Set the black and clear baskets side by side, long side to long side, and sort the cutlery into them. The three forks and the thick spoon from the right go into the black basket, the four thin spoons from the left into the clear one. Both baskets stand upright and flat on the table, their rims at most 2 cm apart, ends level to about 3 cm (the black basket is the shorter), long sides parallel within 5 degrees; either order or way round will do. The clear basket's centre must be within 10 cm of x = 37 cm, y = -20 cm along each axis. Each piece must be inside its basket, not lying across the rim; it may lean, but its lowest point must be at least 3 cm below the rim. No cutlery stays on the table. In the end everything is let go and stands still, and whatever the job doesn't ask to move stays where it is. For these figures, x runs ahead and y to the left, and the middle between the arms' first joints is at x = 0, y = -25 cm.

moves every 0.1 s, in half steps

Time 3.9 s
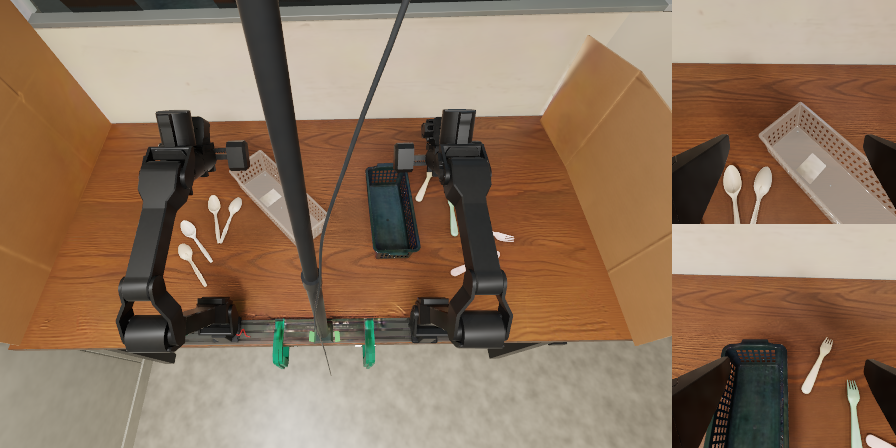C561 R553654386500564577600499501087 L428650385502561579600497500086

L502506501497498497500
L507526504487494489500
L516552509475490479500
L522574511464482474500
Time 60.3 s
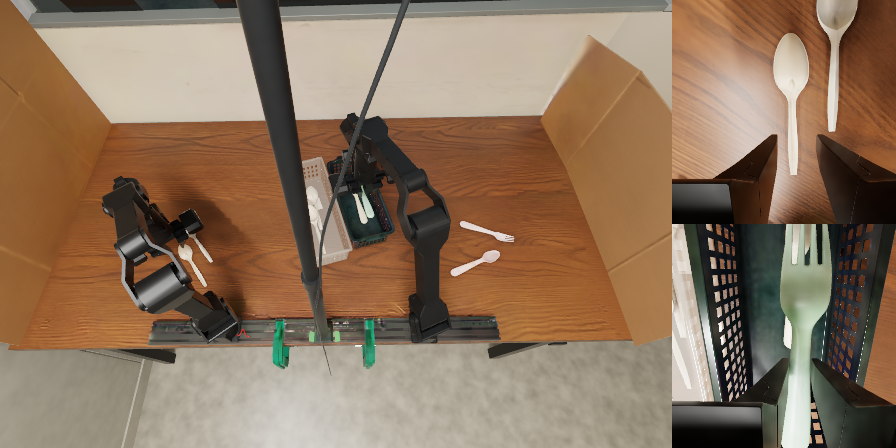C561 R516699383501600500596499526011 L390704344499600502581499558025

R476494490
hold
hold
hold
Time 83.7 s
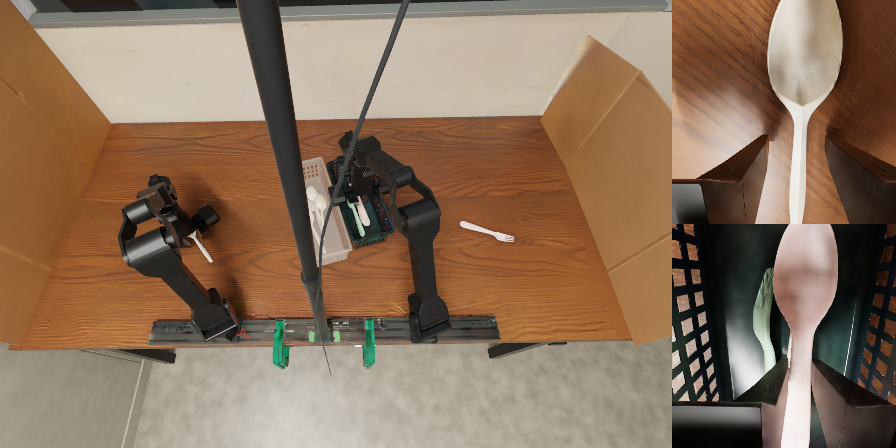C561 R516719389501600500597499526012 L392725360499600502576499565036

hold
hold
R500498500500498500514 L500500500500500500464
R500496500500500500514 L500500500500500500464
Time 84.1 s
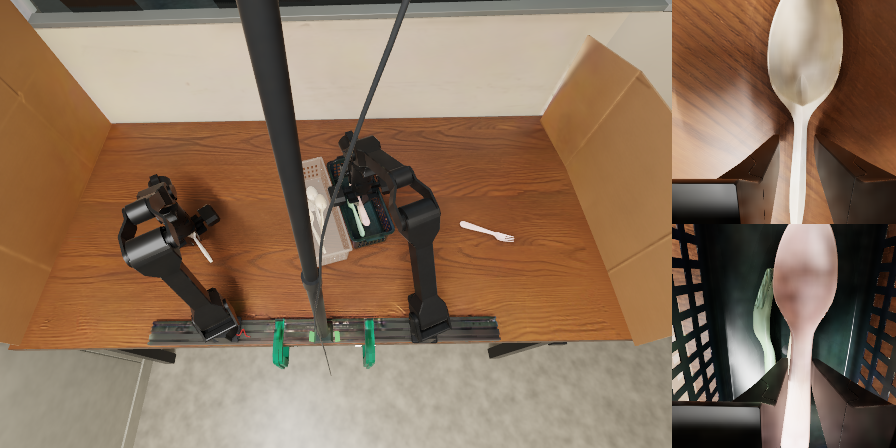C561 R516719389501600500596499526012 L392726360499600502576499565022

R500484500500500500513 L500500500500500500478
R500476500 L500500500500500500493
R500472500 L500500500500500500493
R500472500 L500500500500500500493
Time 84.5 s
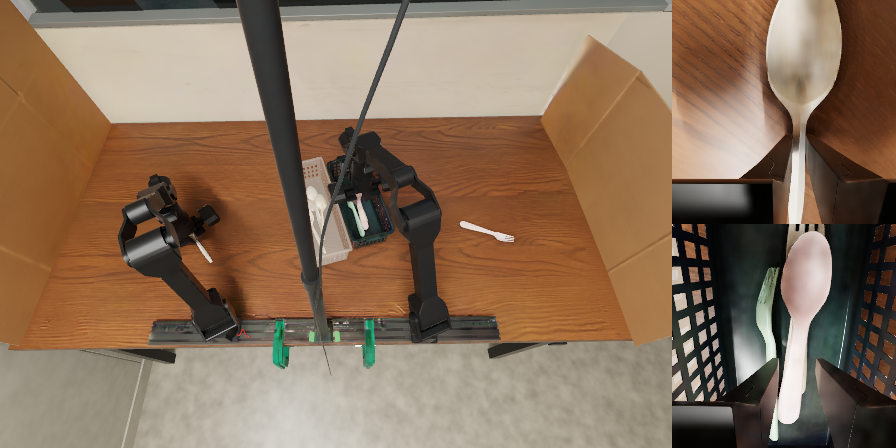C561 R516715388501600500596499527024 L392726360499600502576499565007

R504472501 L500488500
R504470501 L502476501
R504472499 L502470501
R503472497500504500500 L502470501
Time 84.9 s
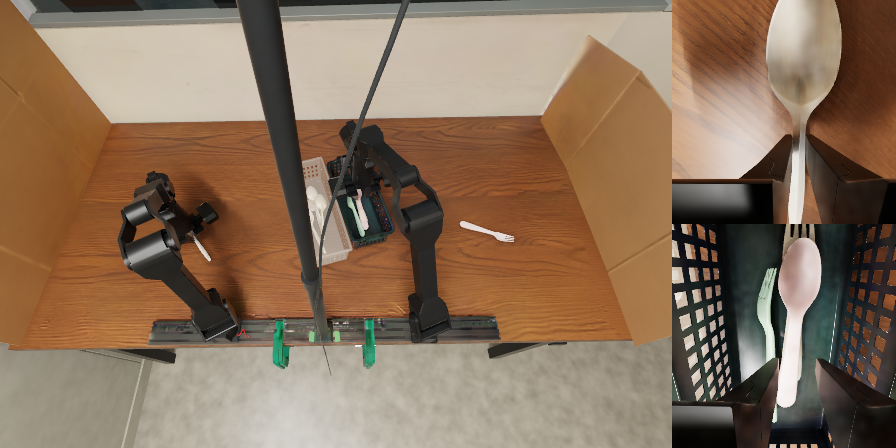C561 R516709388501600500596499526024 L392721359500600502576499565007

R505474497500508500500 L504470501
R507472498500510500500 L505470504
R509474499500510500500 L504474501
R509474499500510500500 L506472502
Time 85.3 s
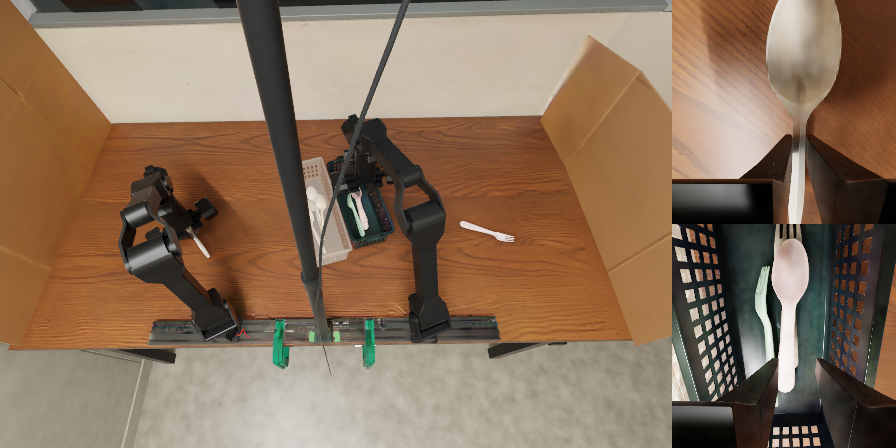C561 R518704388501600500598499520024 L393716360500600502576499565007

R509474497500510500500 L510470503
R509474497500510500500 L510472501
R506484500500506500500 L506484502
R502494501 L502494501
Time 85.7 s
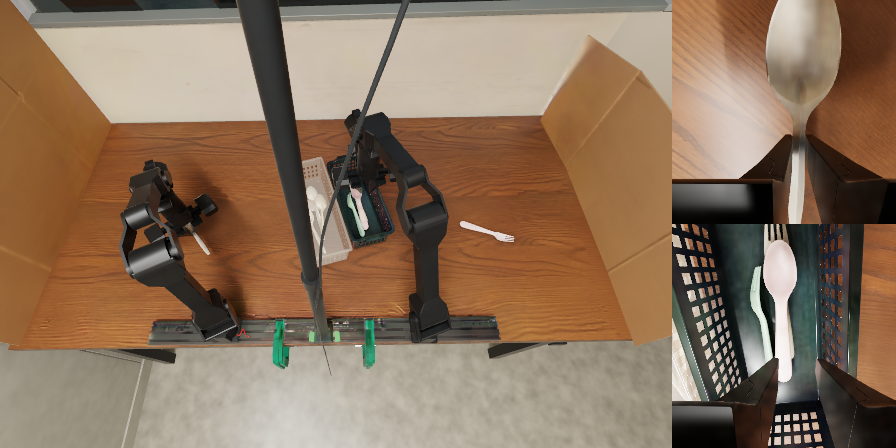C561 R519700388501600500599499515024 L395712360499600502576499565007

hold
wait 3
R510502503500506500500
R537504510500522500500
R572510519499542502500
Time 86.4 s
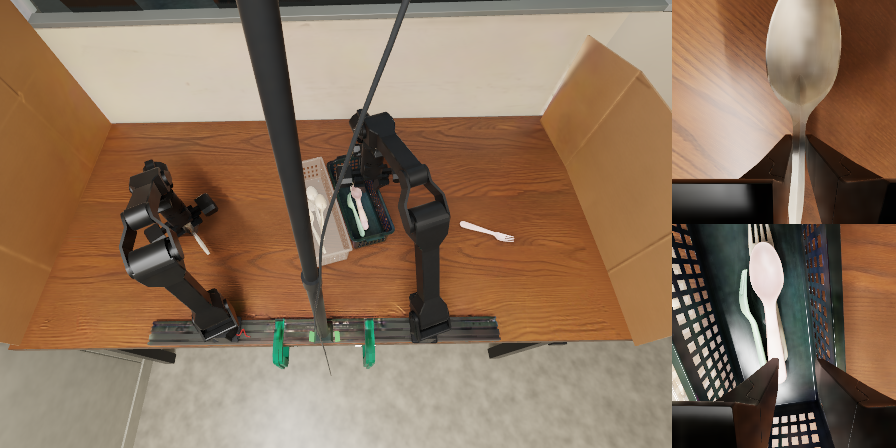C561 R524701389501600500600499505024 L395712360499600502576499565007

R604512523499562502500
R632516521499580502500
R656518512501594503500
R673520498501602503500
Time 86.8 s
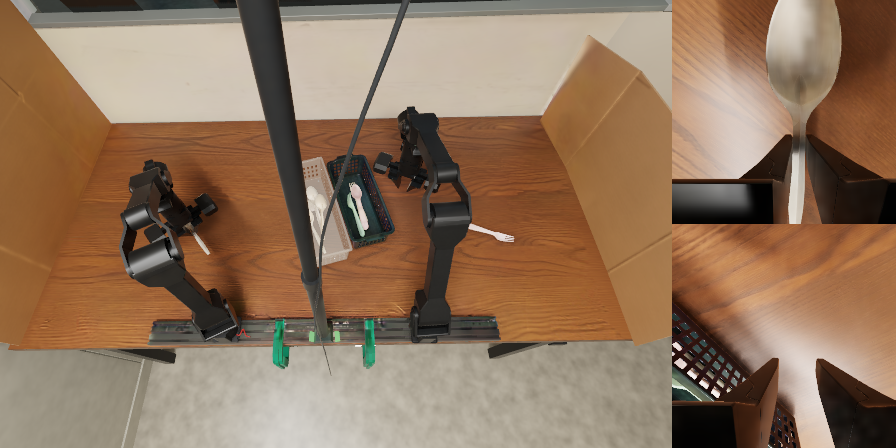C561 R552704392501600499586499449024 L395712360499600502576499565007

R681520480499608502500
R682520463499612502500
R674522446502610501500
R660522433502606501500
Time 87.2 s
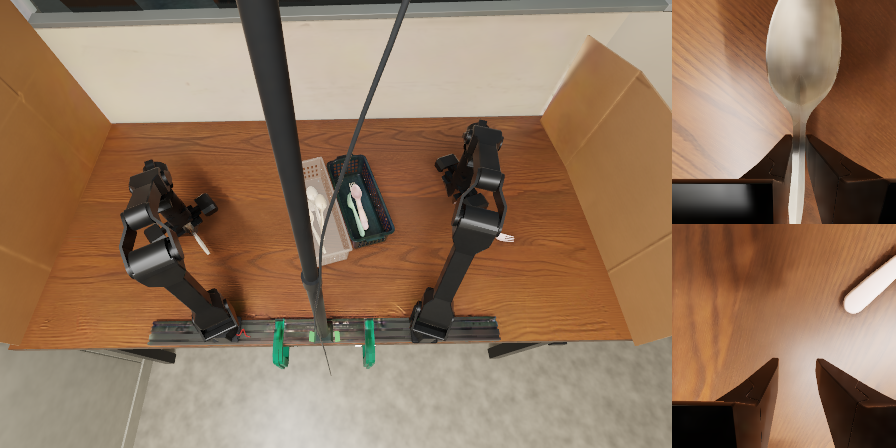C561 R588709384500600499527499404024 L395712360499600502576499565007

R641518425501598503500
R620514425501588503500
R593514431502572501500
R566510445500554500500
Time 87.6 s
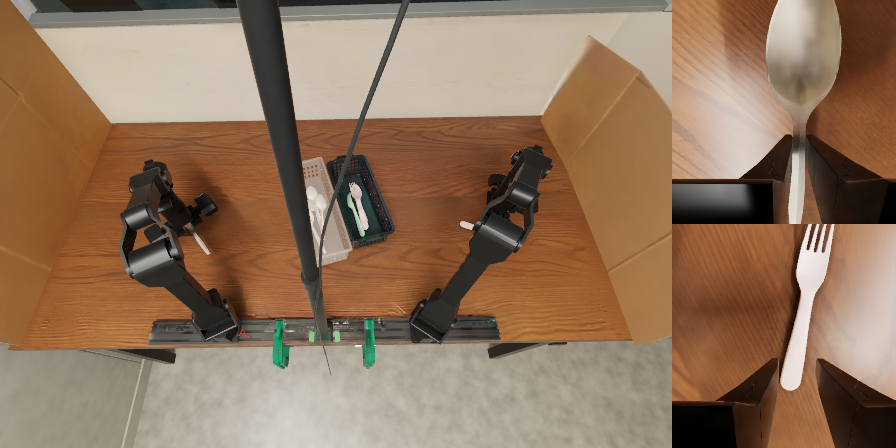C561 R610712369500600499470499405024 L395712360499600502576499565007

R538506466500532500500
R514500488500512500500
hold
hold
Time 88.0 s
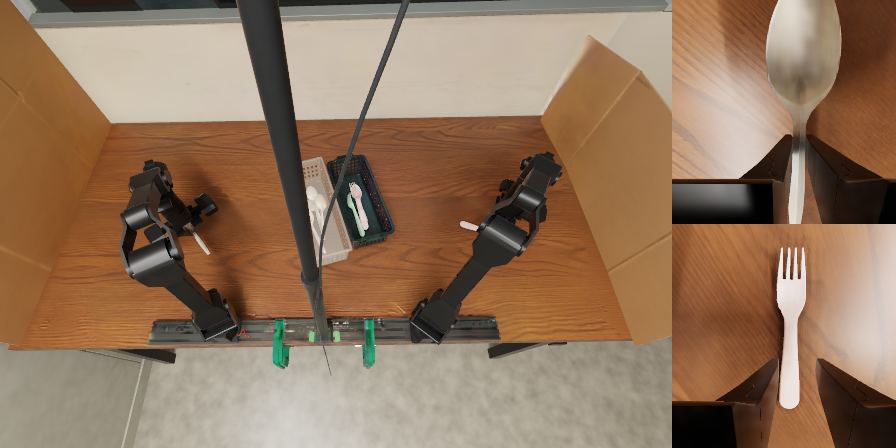C561 R613712366500600499461499408024 L395712360499600502576499565007

hold
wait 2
L504498508
L519494521501504498493
L539486542501508498493
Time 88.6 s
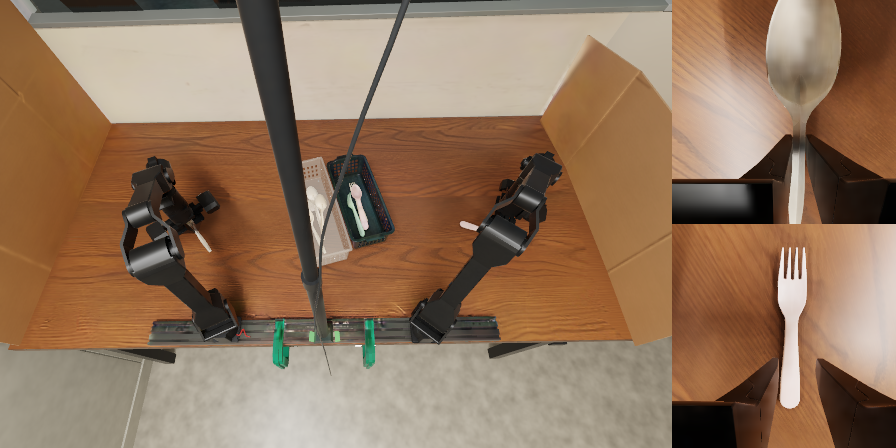C561 R613712367500600499461499408024 L397711363499600503577499563007

L563480558501512498493
L589474570500516500493
L611470573500518500493
L631468569500522500493
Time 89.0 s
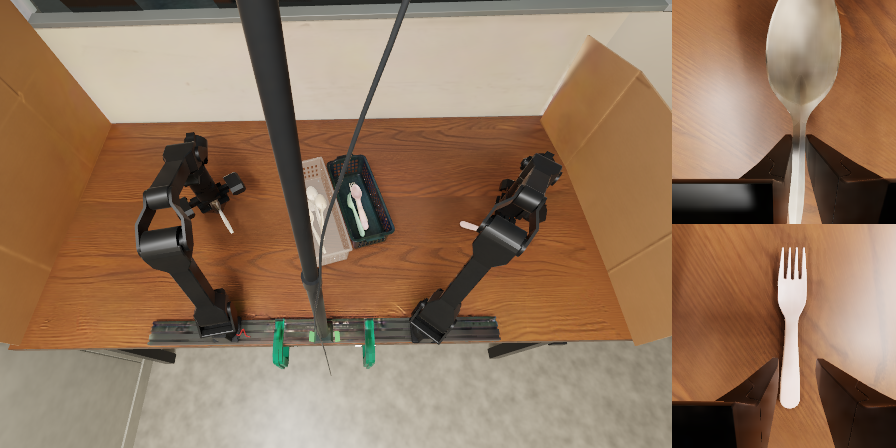C561 R613712367500600499461499408024 L416705377500600503584498554007

L651470559499522497493
L664470544499522497493
L672470526501522498493
L670472508500522500493
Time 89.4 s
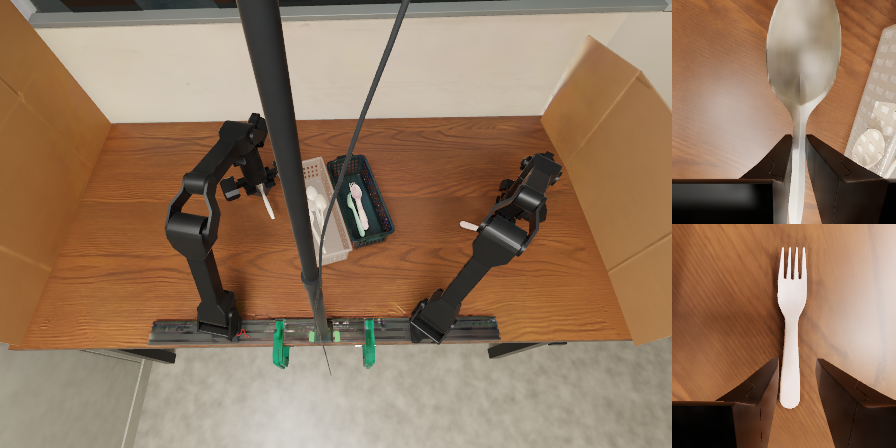C561 R613712367500600499461499408024 L449699385501600503592498540007

L661476490498520499493
L641480480498518499493
L616486472500514500493
L586490475500510500493
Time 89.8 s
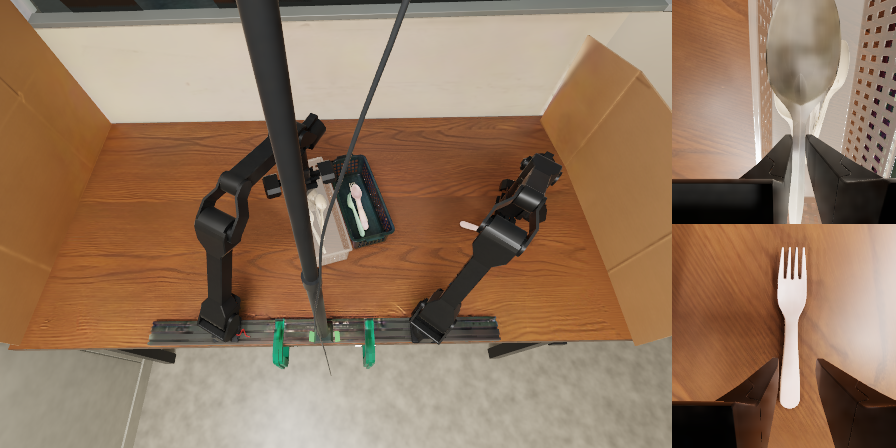C561 R613712367500600499461499408024 L474696381502600502596498530007

L552494483500506500493
L519498493
hold
hold
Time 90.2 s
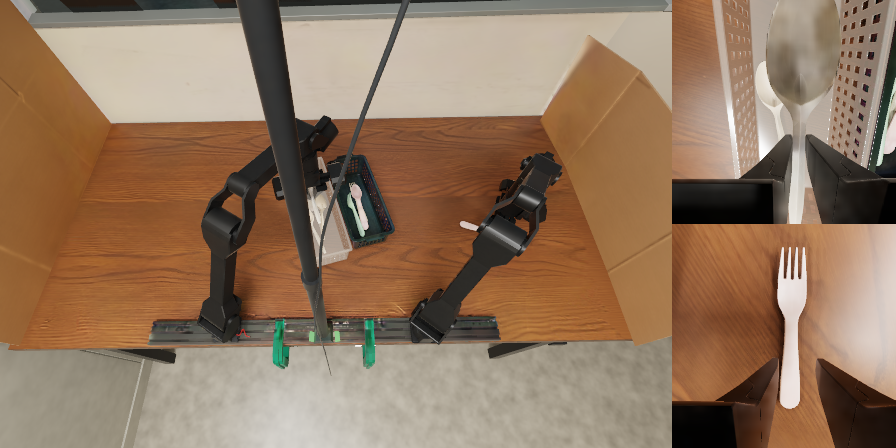C561 R613712367500600499461499408024 L481695379502600502596498527007

hold
hold
R499508502500500500512 L500512500
R497516501500500500512 L500524500
R497520501500498500506 L500530500
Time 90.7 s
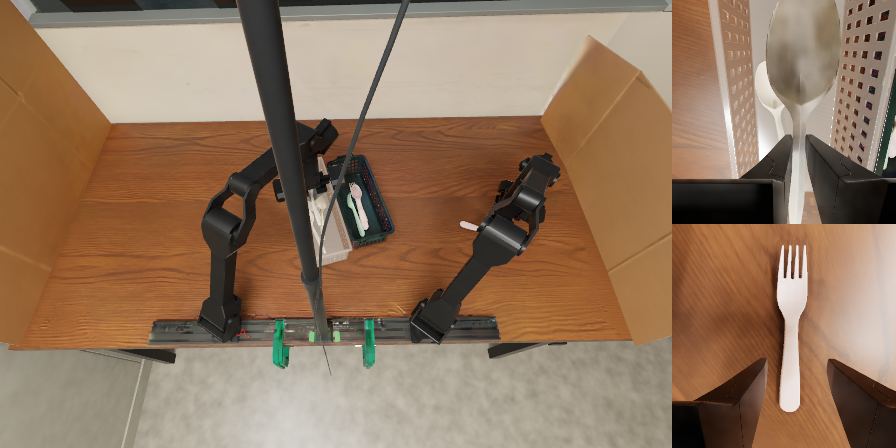C561 R613714367500600499461499408037 L481698379501600502596498527007

R499518502 L502530501
R499518502 L502530501
R499518504 L502530501
R499518504 L500530500
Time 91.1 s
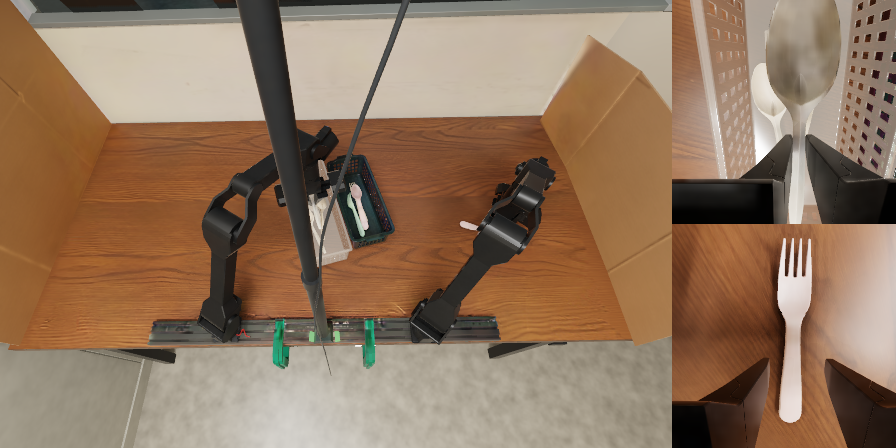C561 R613718367500600499462499408035 L481704379502600502596498527007

R497516501 L499526502
R497514501 L500524500
R497512501500498500500 L502522501
R499512502 L502520501
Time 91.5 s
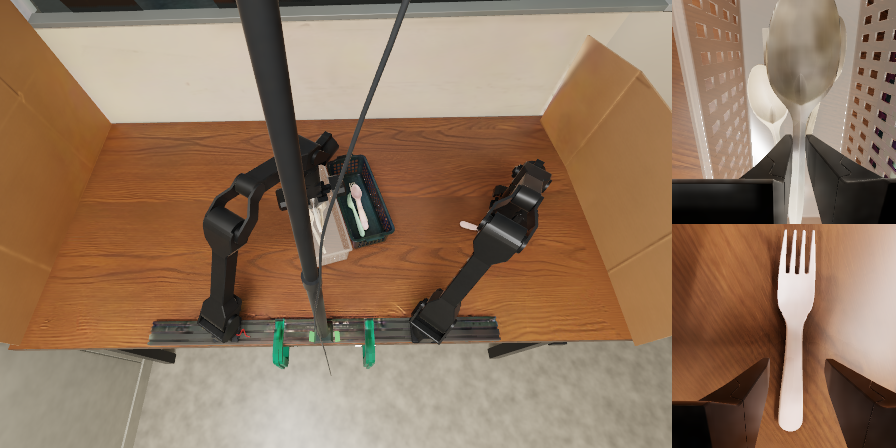C561 R612720367500600499462499407035 L481709379502600502596498527007

R499510502 L499518502
R499510502 L500516500
R499510502 L502516501
R500508500 L500514500
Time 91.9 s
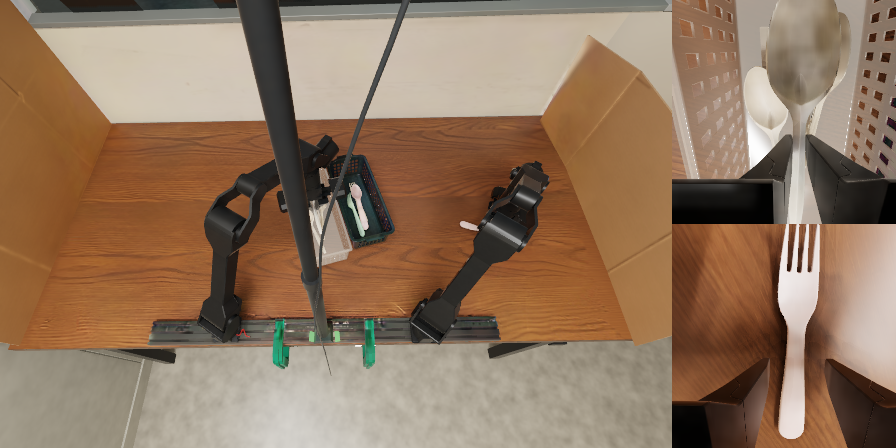C561 R612722367500600499462499407035 L481711379502600502596498527007

R500508500 L500512500
R500506500 L500510500
R499506502 L500510500
R499504502 L500510500
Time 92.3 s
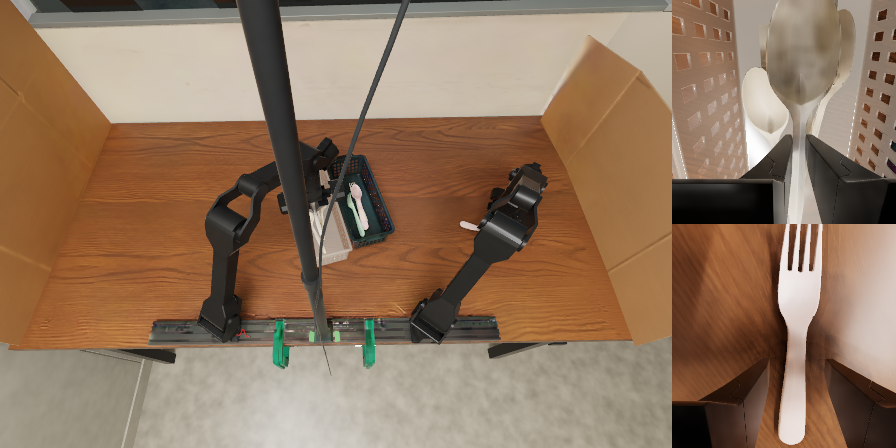C561 R612724368500600499463499407035 L481714379502600502596498527007

R500506500 L500510500
R500506500 L500510500
R499506502 L500510500
R501504503 L500510500
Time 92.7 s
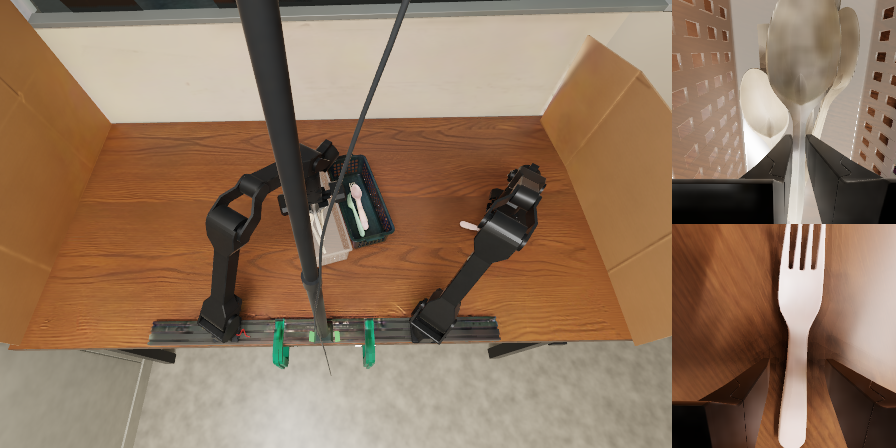C561 R612725368500600499463499407035 L481715379502600502596498527007

R500504500 L500510500
R500506500 L500510500
R499506502 L500510500
R500504500 L500510500
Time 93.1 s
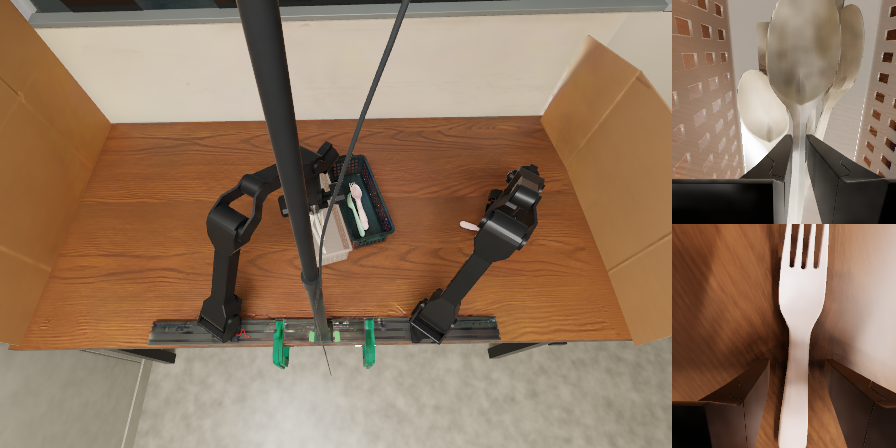C561 R612726368500600499463499407035 L481717379502600502596498527007

L500506500
hold
hold
hold
hold
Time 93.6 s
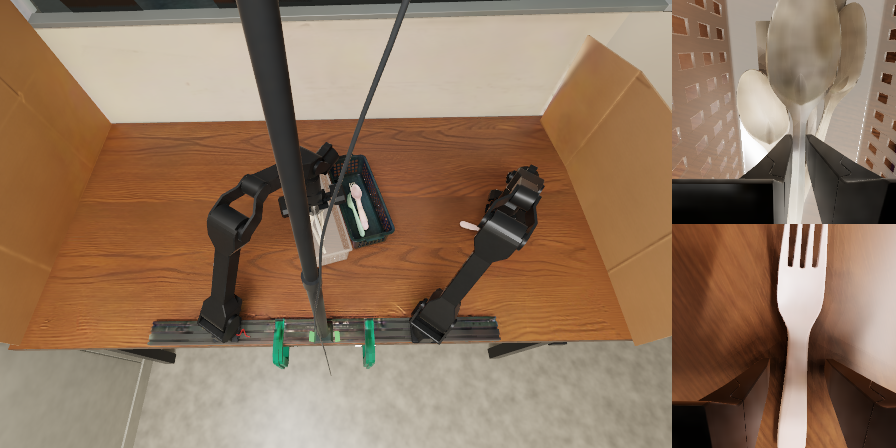C561 R612726368500600499463499407035 L481718379501600502596498527007

R501498503500500500465 L500498500500500500519
R500500500500500500465 L500494500500500500519
R502500501502500501479 L500484500500500500517
R500502500500500500489 L500476500
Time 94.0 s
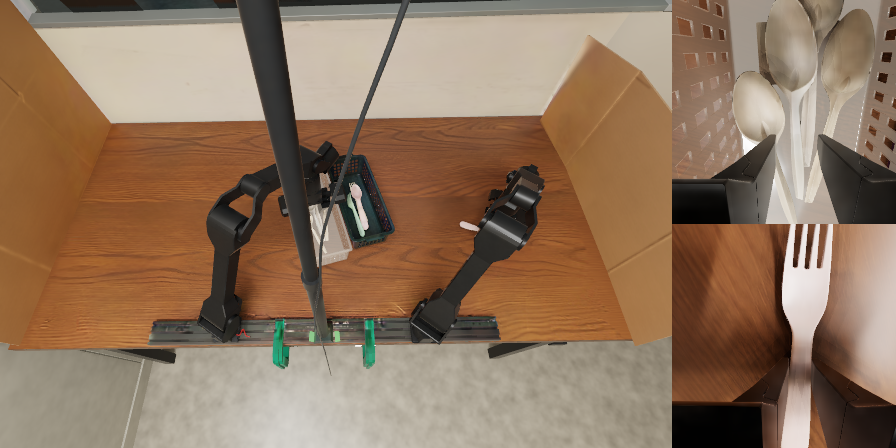C561 R612726368500600499463499407012 L481716379501600502596498527026

R500500500500500500489 L500474500
R500500500500500500489 L499474502
R500488500 L497474501
R498476499 L497472501
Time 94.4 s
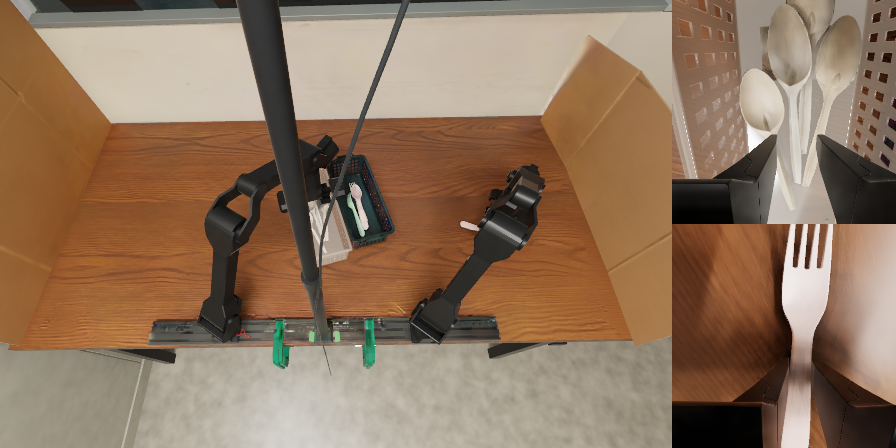C561 R612725368500600499463499407012 L481711380501600502596498527025

R498472499 L496474499
R496472501500498500490 L494474498
R496470501500496500490 L494474500
R495468503 L493472502
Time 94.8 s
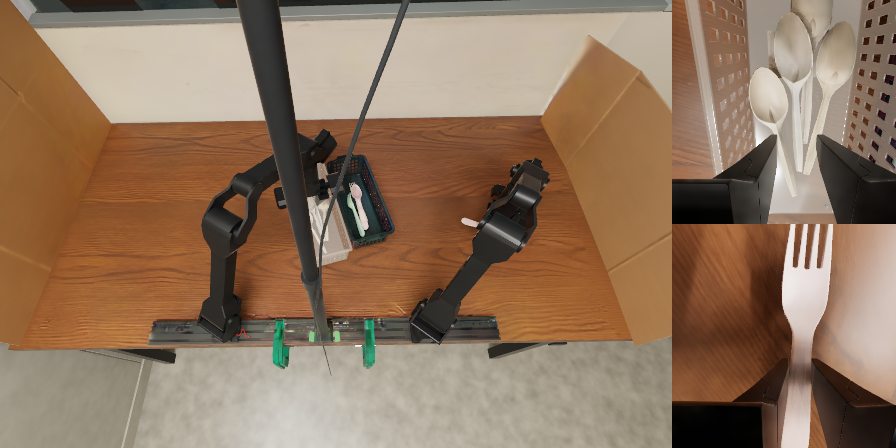C561 R611719368500600499464499407012 L480706380501600502596498528025

R496472501501496498490 L494474500
R493472502501494498490 L494474500
R491470503500494500490 L489476501
R491472503502494501490 L489476501
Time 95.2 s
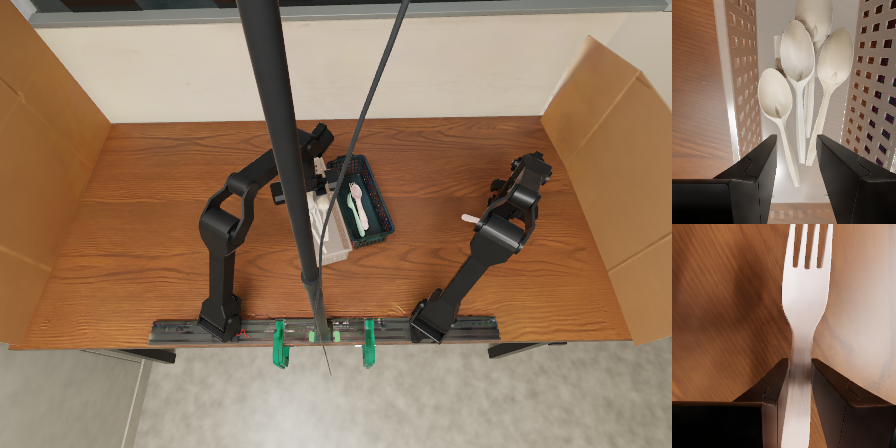C561 R610715368500600499467499406012 L478701380501600502596498528025

R496484501 L494486500
R500494500 L500494500
hold
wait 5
L479496508500494500500
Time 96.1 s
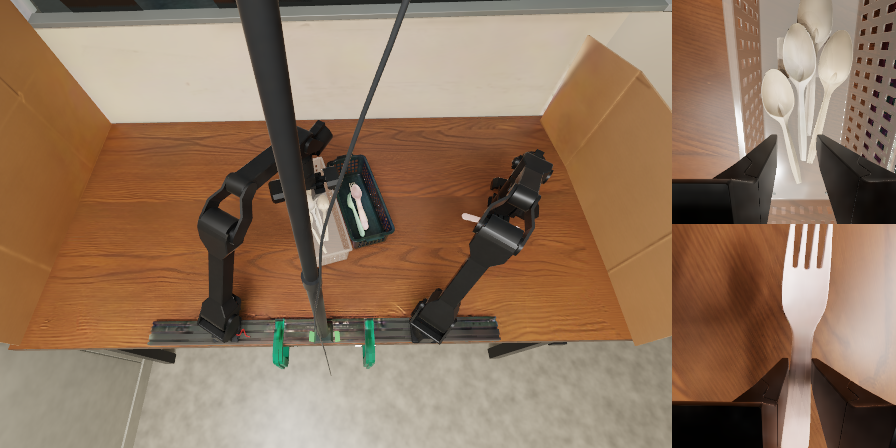C561 R609713368500600499468499405012 L477699380501600502596498528025

L428486521500480500500
L364474530500460500500
L324468524500448500500
L317468507500446500500
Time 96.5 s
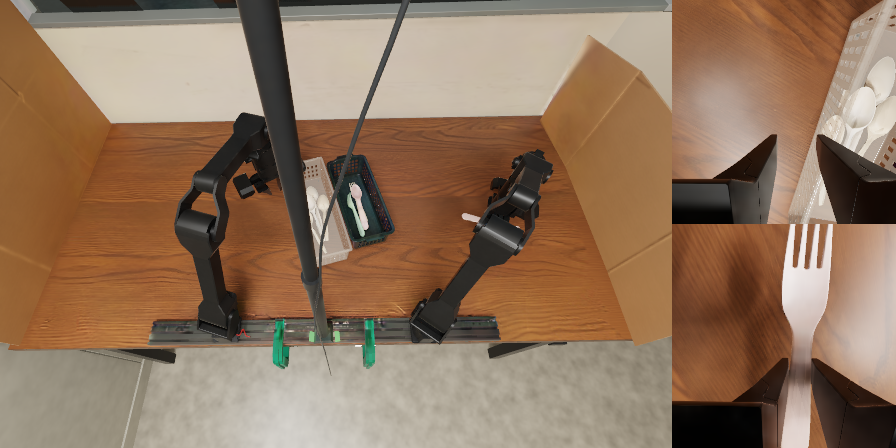C561 R609713368500600499468499405012 L450694385501600502584498554025

L345472493500452500500
L401482489500468500500
L461492492500486500500
L493500496
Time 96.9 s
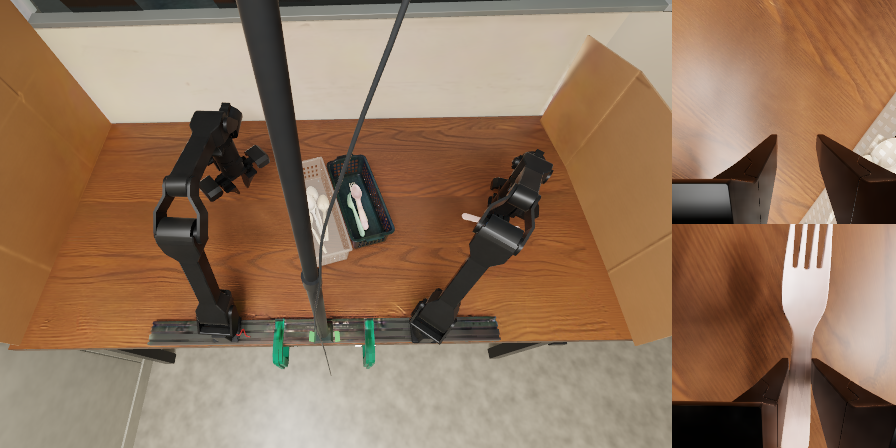C561 R609713368500600499468499405012 L432691383500600503573498568025

hold
hold
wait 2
R494500506498494499490
R476494524500478500490
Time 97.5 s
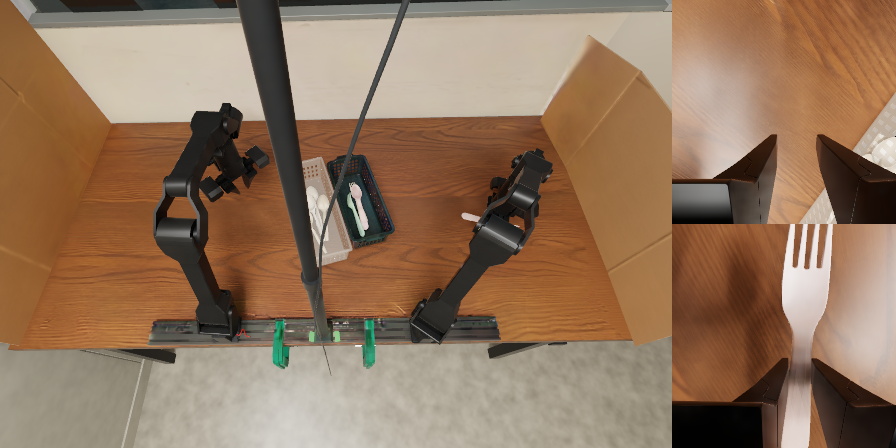C561 R608712369500600499471499404012 L433691383500600502573498568025

R446488546500458500490
R417482564498436499490
R392476575499420497490
R367472575499406497490
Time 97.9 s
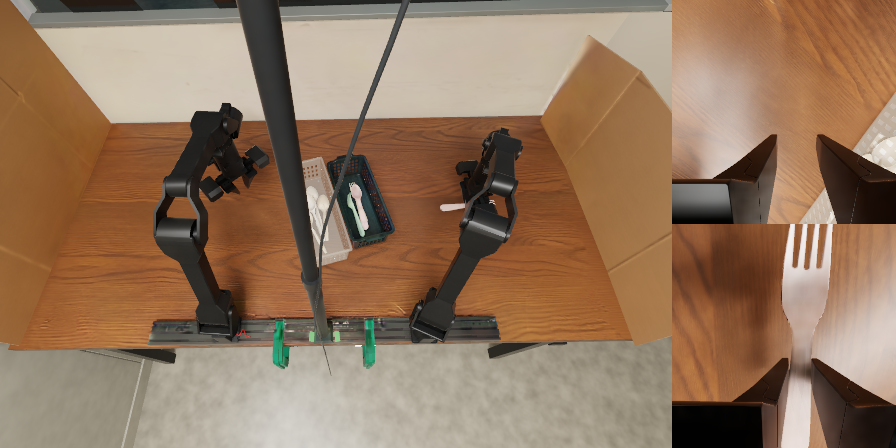C561 R590708383501600499518499402012 L433691383500600503573498568025

R343472570501396498490
R326468558501390498490
R315468542499388497490
R312468522499388497490
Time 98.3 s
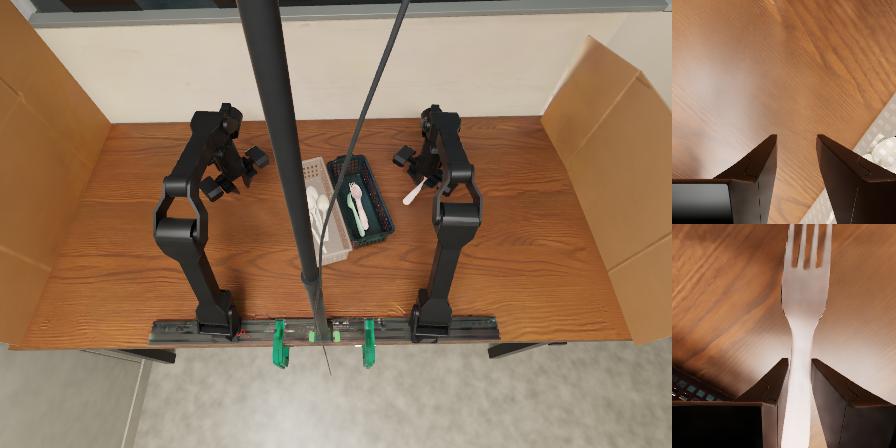C561 R560703394501600501575500434012 L433691383500600503573498568025

R317470502499392497490
R330472486499400497490
R350476477500412500490
R379482472500428500490
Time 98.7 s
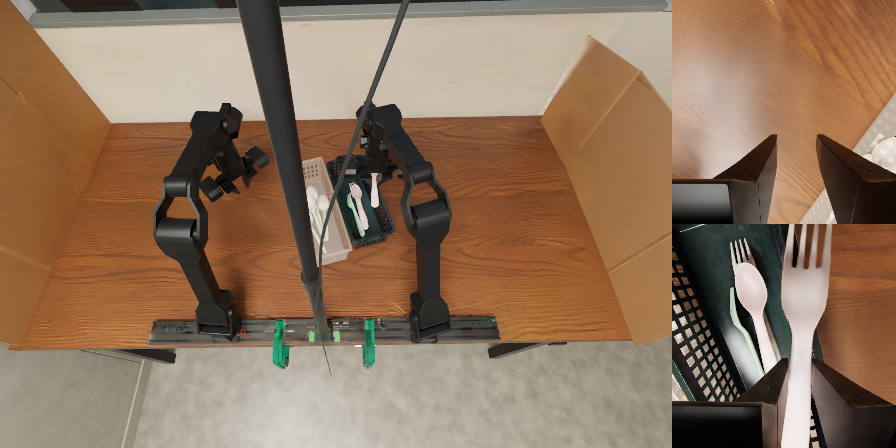C561 R525697392501600500600499499012 L433691383500600503573498568025

R410486473501446498490
R447492481501468498490
R480496491500488500490
hold
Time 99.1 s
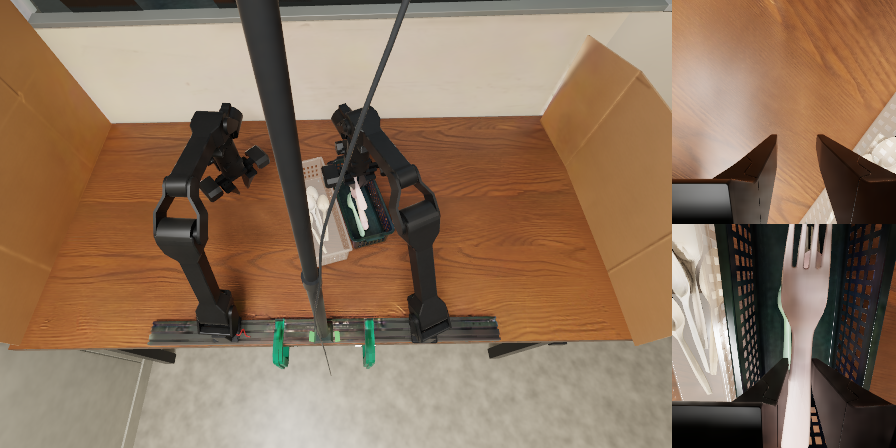C561 R512695388501600500597499524012 L433691383500600503573498568025

hold
hold
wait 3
R500512500
R499526502
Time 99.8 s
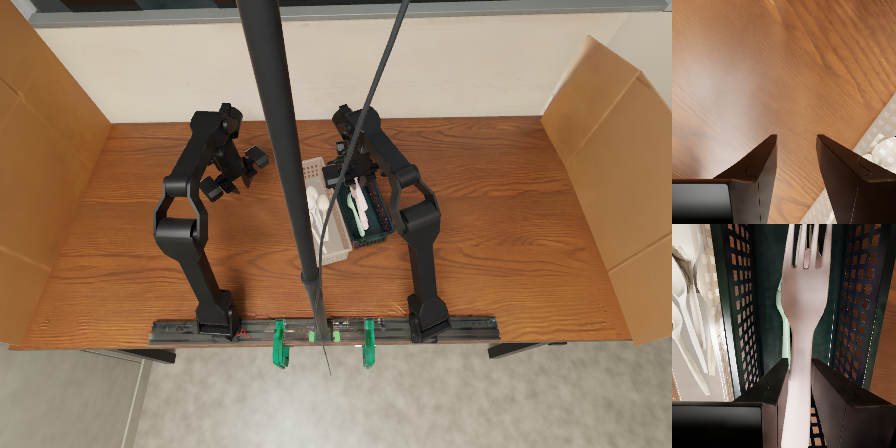C561 R513697388501600500597499524012 L433691383500600503573498568025

R497530501
R497530501
R498530499
R498524499
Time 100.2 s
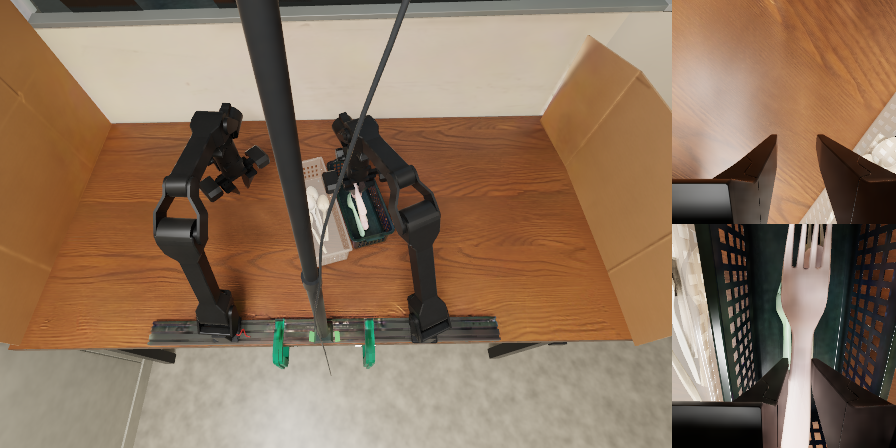C561 R512703388501600500597499524012 L433691383500600503573498568025

R500524500
R500526500
R498528499
R497524501
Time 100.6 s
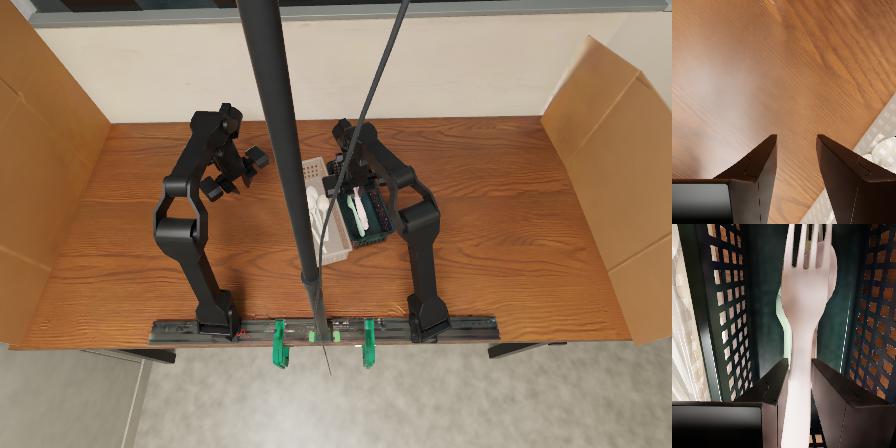C561 R512707388501600500597499525012 L433691383500600503573498568025

R498522499
R500518500
R500518500
R499516502500498500490
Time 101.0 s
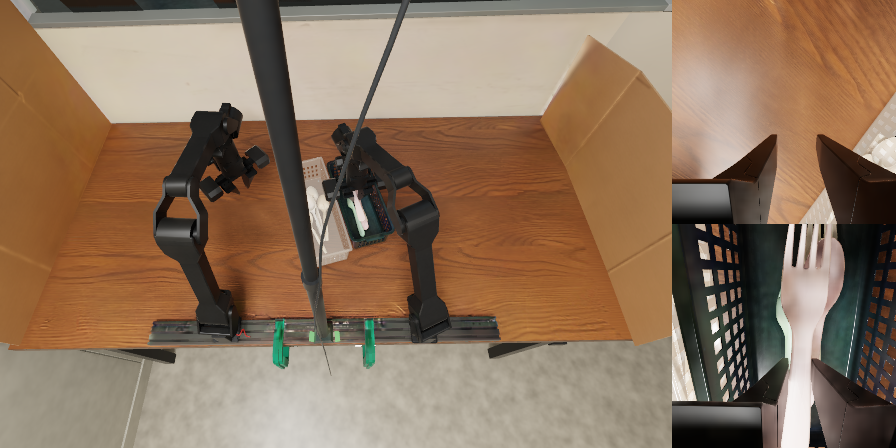C561 R512711388501600500597499525012 L433691383500600503573498568025

R500514500
R500514500
R500512500
R500510500
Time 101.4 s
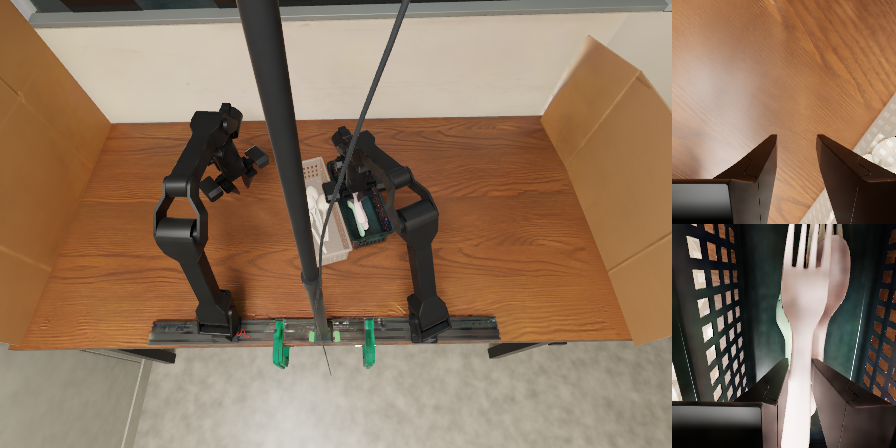C561 R512714387501600500597499525012 L433691383500600503573498568025

R500510500
R500510500
R500510500
R500510500
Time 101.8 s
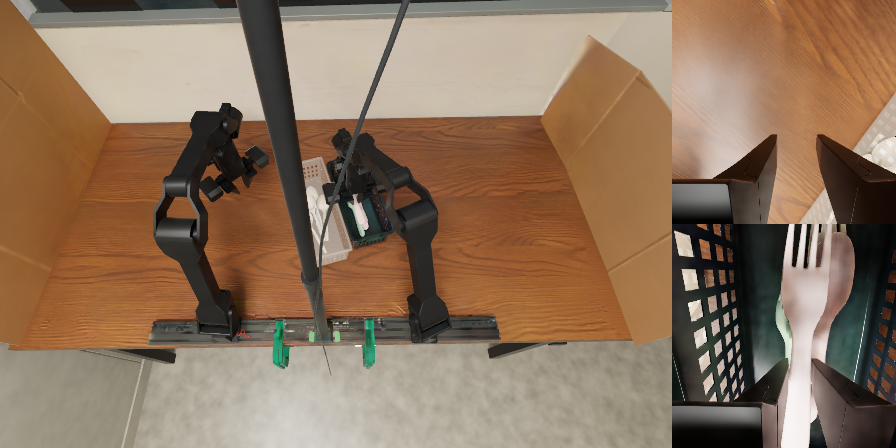C561 R512716388501600500597499525012 L433691383500600503573498568025

R500510500
R500510500
R500510500
R498510499
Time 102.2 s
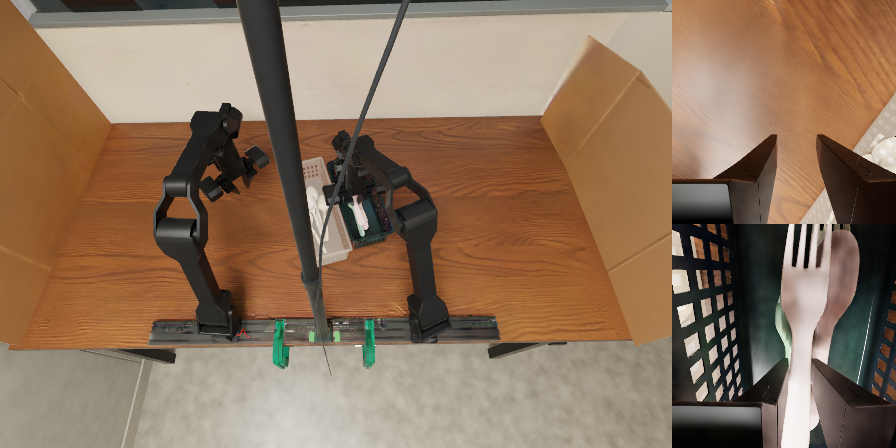C561 R512718388501600500597499525012 L433691383500600503573498568025

R499510497
R500508500
R502504501
hold
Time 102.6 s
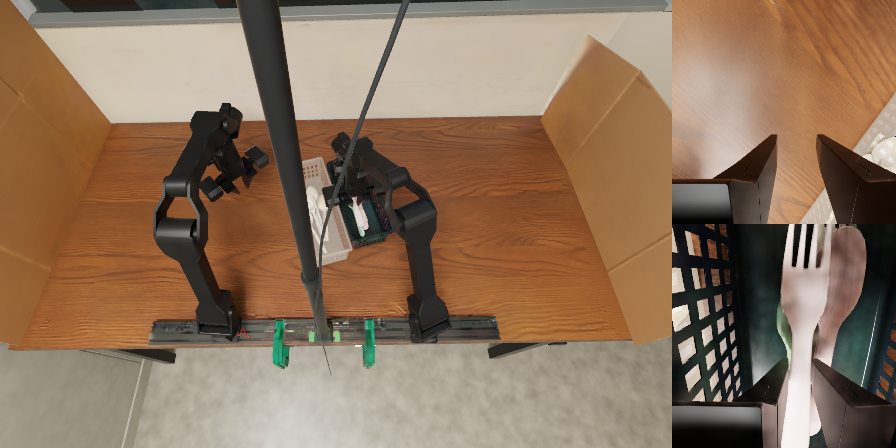C561 R512719387501600500597499525012 L433691383500600503573498568025

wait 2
R500498500500500500514
R500494500500500500514
R501484498500500500514
R503474499
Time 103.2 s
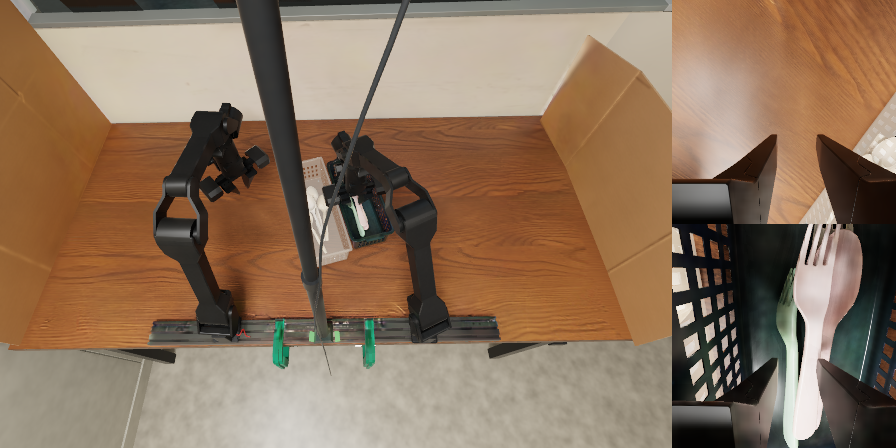C561 R512717387501600500597499525024 L433691383500600503573498568025

R502470501
R500474500
R503474499
R505472497
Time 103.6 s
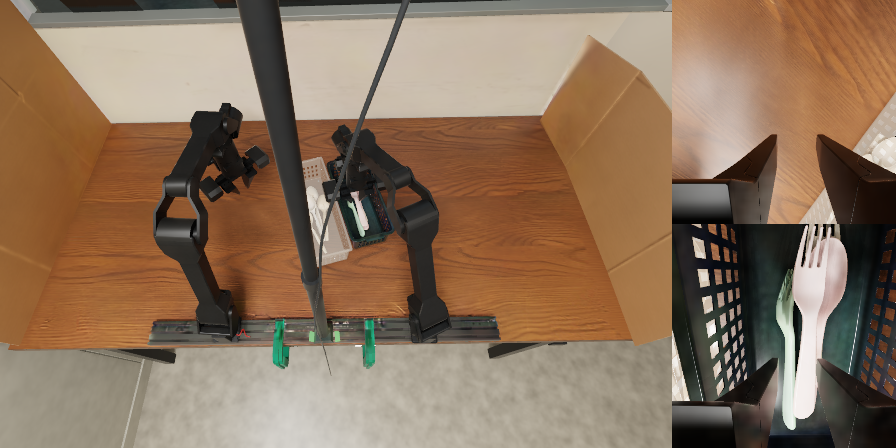C561 R512712387501600500597499525024 L433691383500600503573498568025

R507470498
R506476500
R508476501
R509474499
